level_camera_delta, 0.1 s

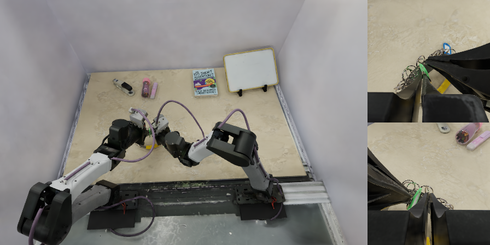R -147 787 442, -65 11 75, 76 -1 65, 2. L -176 775 423, 41 48 77, 90 -5 -44, 2. Camera 879, -1 86 52, 100 1 0

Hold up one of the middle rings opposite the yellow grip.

R500500500500500500498 L500500500500500500498
